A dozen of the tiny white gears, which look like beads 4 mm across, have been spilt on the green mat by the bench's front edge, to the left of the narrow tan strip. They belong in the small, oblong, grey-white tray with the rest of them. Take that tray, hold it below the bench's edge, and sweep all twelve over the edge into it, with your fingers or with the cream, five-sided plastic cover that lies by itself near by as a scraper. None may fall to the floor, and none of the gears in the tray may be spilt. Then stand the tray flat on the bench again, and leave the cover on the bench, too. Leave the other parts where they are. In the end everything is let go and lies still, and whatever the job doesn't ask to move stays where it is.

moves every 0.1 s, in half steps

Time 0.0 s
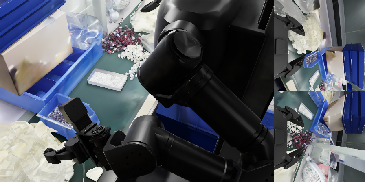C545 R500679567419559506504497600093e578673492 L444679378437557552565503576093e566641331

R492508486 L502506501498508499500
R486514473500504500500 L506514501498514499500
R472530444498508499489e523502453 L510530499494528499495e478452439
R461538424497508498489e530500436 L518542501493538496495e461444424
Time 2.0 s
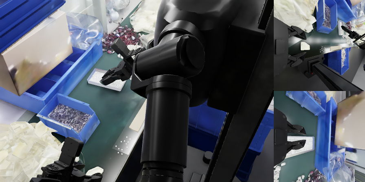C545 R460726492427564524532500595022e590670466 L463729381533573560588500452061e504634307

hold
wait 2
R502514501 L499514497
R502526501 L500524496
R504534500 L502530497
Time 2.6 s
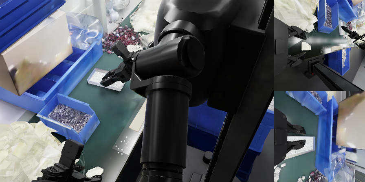C545 R460728492426563524532500595022e590670467 L463731381532573560588500452061e504636308

R504532500e503504539 L501528498
R503520499499502497478e501504538 L503516499500498500474
R501506503501500498478 L503506499500498500474
R497498498499498502486 L502502501500500500479
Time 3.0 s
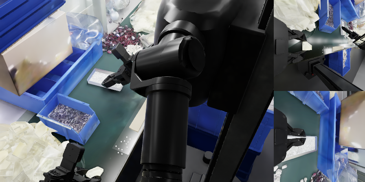C545 R460732492427564525533500595002e590671472 L463734380532573561588500453043e504638310

L500500500500500500492
L500500500500500500492
L501500498500500500492
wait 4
R499484497 L500494500
R499468495 L500486500
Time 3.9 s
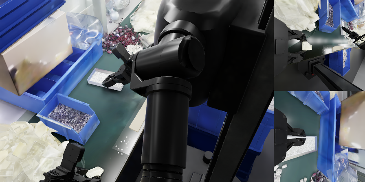C545 R461731492427564524532500595002e591670473 L463734380532573561588500453043e504638309

R511446485502492501499 L503474506
R526436471499482502499e538486562 L505466512
R563458456499460502499e579462604 L509474533500498500490
R594482450503444502499 L512486551
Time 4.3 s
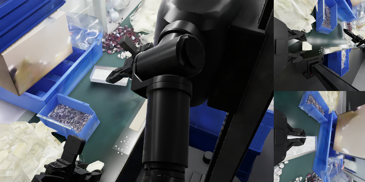C545 R466721486423563512517501599002e599667483 L464729383531573561589500454043e505635307

R616504445501442498499 L518492561500498500490
R617504443501442498499 L518498564502496501490
R617506443502442497499 L517498566
R619508439502440497499 L517500566501496498490
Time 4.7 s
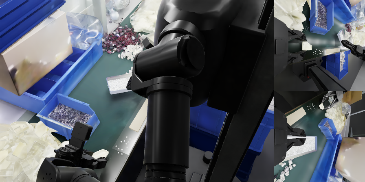C545 R492721472426563475468501595002e616647507 L467729397529573561590500457043e506638309

R620510438501444498499e532414565 L517500566
R623516440501448498499e523426548 L519502567502498501490
R624518438501450498499 L516508556
R623518440502448497499 L515512546
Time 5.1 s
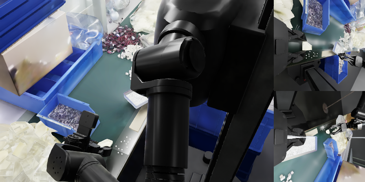C545 R516723459441563449434499575002e619632519 L470730408528573562591500459043e507644312

R623518435500448496499 L511514529
R621516436499450497499e493474524 L509512521
R605526427499454497499e501504498 L504508509
R586534420499460497499 L501502503
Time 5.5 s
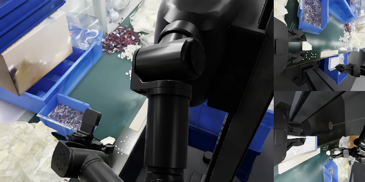C545 R537727447462564434413500550002e618628524 L472732411528573562591501458043e507646314

R527546418497478501499
R482560420499494502499
R458564420
R454560420
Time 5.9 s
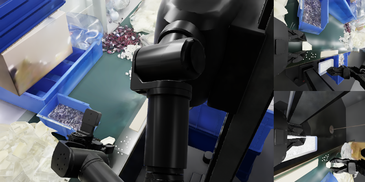C545 R539739431469565430409500541002e617643512 L472732411528573562591500458043e507646314

R443546418
R435532416
R424512416
R418500418e458556420
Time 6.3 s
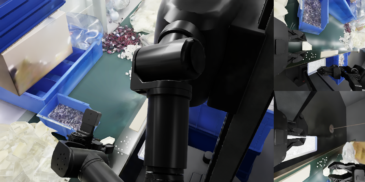C545 R525747414469565430409500541002e609658495 L471732411528573562591501458043e507646314

R418492422e456548424
R425492426
R443494446
R460494461
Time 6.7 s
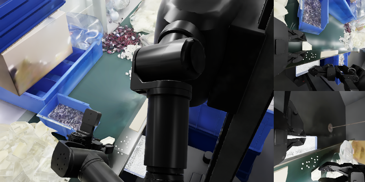C545 R512747401468564430409500541002e602666484 L471732411528573562591501458043e507646314

R481498482
R492496491
R498498496
R496498495
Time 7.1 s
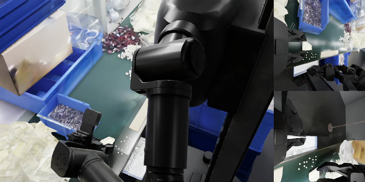C545 R511747400468564430409500541002e600667483 L471732411528573562591501458043e507646314

R498498496
hold
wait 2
L504510498
L506520494
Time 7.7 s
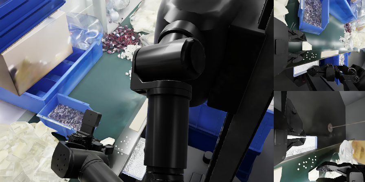C545 R511746400468564430409500541002e600667482 L471733411528573562591501458043e507646314

L513514494
L517504494
L530504488
L541504482
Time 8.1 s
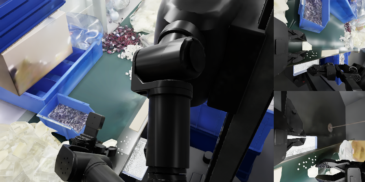C545 R511746400468564430409500541002e600667482 L474734410527573563591502459043e509645313

L544504479
L544504479
L544504479
L544504479
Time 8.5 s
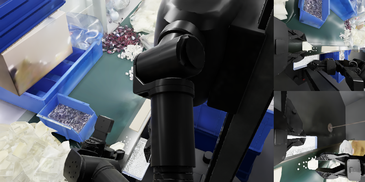C545 R511746400468564430409500541002e600667482 L481734407527573563591502459043e512642310

L544504479
L544504479
L542504480
L537504480
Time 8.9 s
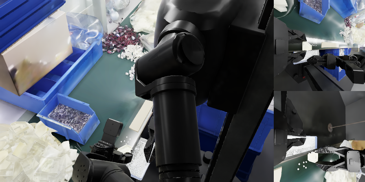C545 R511746400468564430409500541002e600667482 L488734404527573563591502459043e516638308

L518490489
L502476497
L478480526
L467492548
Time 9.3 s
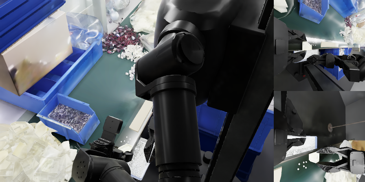C545 R511746400468564430409500541002e600667482 L487732405528574562591500459043e515638308

L463496564
L463498564
L461500563
L462500561
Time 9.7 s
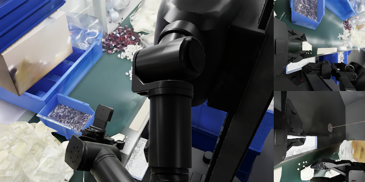C545 R511746400468564430409500541002e600667482 L480732417528574562591500459043e511647314

L481510537
L496520514
L513516498
L518504497
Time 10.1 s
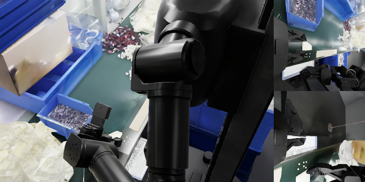C545 R511746400468564430409500541002e600667482 L478734420527573563591501459043e510650317

L533504487
L547504479
L551504476
L551504476
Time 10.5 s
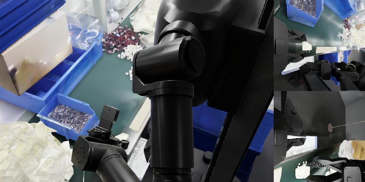C545 R511746400468564430409500541002e600667482 L485734417527573563591502459043e513647314

L551504476
L551504476
L544504479
L539504481
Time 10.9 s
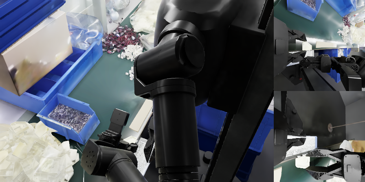C545 R511746400468564430409500541002e600667482 L493734414527573563591502459043e517643311

L515490490
L496478500
L459470504
L436468500
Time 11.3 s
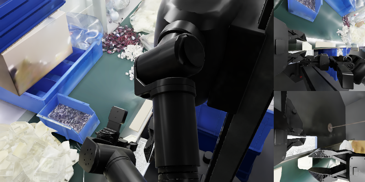C545 R511746400468564430409500541002e600667482 L490730413529573562591500458043e516641310

L450482499
L479494500
hold
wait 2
R510500510 L494500487
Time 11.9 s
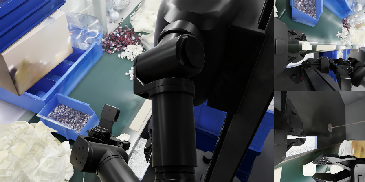C545 R511746400468564430409500541002e601666483 L486729412528573562591501458043e513641310

R522500522 L483500474
R545504547 L463500448500502500490
R561504563 L451500430
R572506574 L436504414497504501490
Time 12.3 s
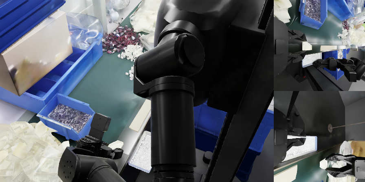C545 R520746408468563429409500541002e607661490 L479728402530572563590500457043e511637308

R576506576 L434502411
R574496580 L429502410498504503490
R571484581 L434502411499504502490
R558464580 L448514430
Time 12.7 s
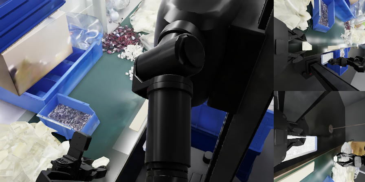C545 R533743424468563430409500541002e615650504 L466729385532572561588500453043e506635307

R550450578 L459526451497500501490
R541438577 L484530477
R539438576e521412563 L494530494
R504444581501512498499e519424543 L502518501
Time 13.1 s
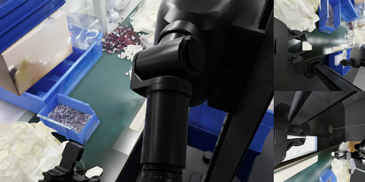C545 R540730439467563430410500543002e620635516 L463734380532573560589500453043e504638309

R469452586501526498499 L502506501
R428470581502538501499 L502500501500502500518
R404486569503546499499 L502500501500502500518
R389490563500548500499 L502502501502500501515
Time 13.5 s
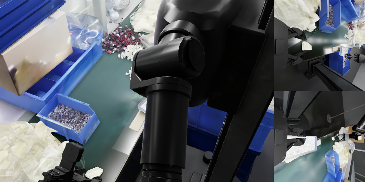C545 R525725454449564443426501567002e623631514 L463734380532573561588500453056e504638309

R383484562499548502499 L502502501500500500506
R380486567501550503499e506560422 L500488500
R380482562501550503499e495570414 L500470500
R381484565501552503499 L495444493501500503508
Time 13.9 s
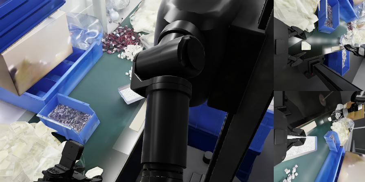C545 R502724468432565466456501590002e623643499 L463730380532573561588500453060e505635308

R380482560500554504499 L491426483501500503508
R384488555500556504499 L485422475500500500519
R385488551500556504499 L481424468500502500515
R387490552499556502499e408580400 L483444474499500502516
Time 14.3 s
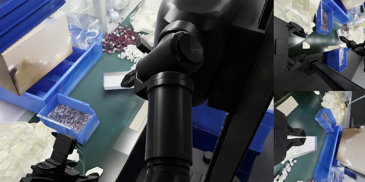C545 R480723481424565498496500600002e611659480 L461716375532573560588500453078e506627304

R387492552499556502499 L485460482499500502510
R396500548498550503499 L495480493500500500505
R409510542498544503499 L497494498
R451532529500526500499e442522492
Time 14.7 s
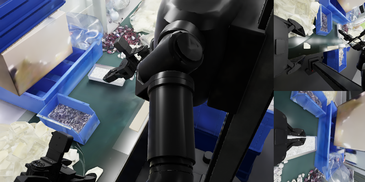C545 R461724490426564523531501595002e592669465 L459712374532573560588500453085e507625303

R481546512500508500499e482510527
R502550508
R502538504
R502518501e502502524
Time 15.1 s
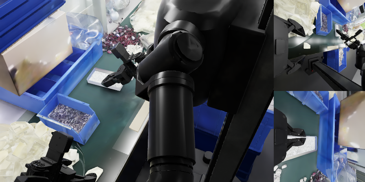C545 R460731491427564525533500594002e590671468 L459712374532573560588500453085e507625303

R502508501e503502523
hold
hold
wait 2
R499500502500498500514
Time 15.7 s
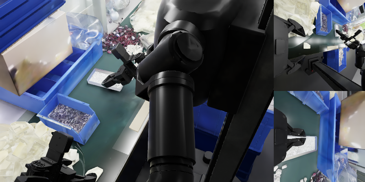C545 R460732492427564525532500595003e590671470 L459712374532573560588500453085e507625303

R499500502500500500513
R502500501500500500510
hold
hold
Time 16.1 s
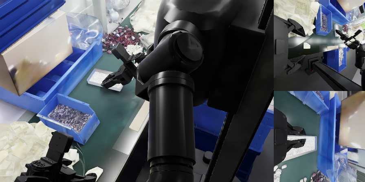C545 R460732492427564525532500595013e590671471 L459712374532573560588500453085e507625303

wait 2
R500486500
R500472500
R508444498499500502515
R522426494500500500515e525494528
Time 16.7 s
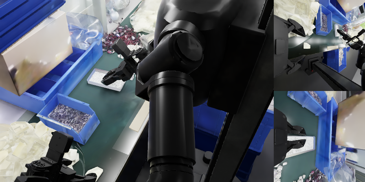C545 R461726491427564524532500595017e591671470 L459712374532573560588500453085e507625303

R534420490502500501534e535488534
R540420486501500503527
R535444483499500502527
R524462491500500500515e519492518
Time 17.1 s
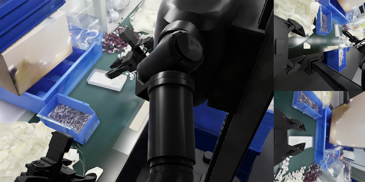C545 R469711489427564525533501595054e598668474 L459712374532573560588500453085e507625303

R512484495501500498508e508498523
R500494500
hold
hold
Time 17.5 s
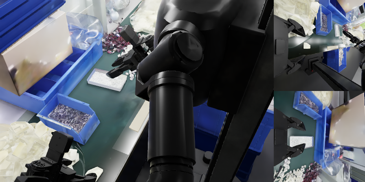C545 R470709489427564525533500595059e599668476 L459712374532573560588500453085e507625303

hold
hold
hold
hold
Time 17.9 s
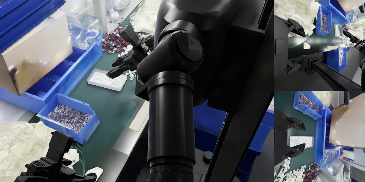C545 R470709489427564525532500595059e599668476 L459712374532573560588500453085e507625303

hold
hold
hold
hold
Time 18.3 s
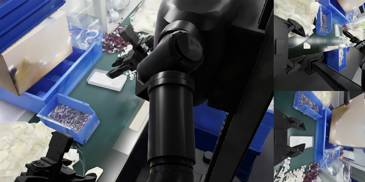C545 R470709489427564525532500595059e599668476 L459712374532573560588500453085e507625303

hold
hold
hold
hold
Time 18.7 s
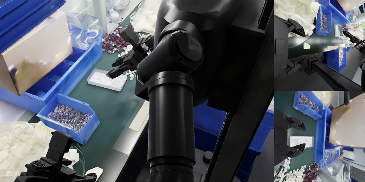C545 R470709489427564525532500595059e599668476 L459712374532573560588500453085e507625303

done
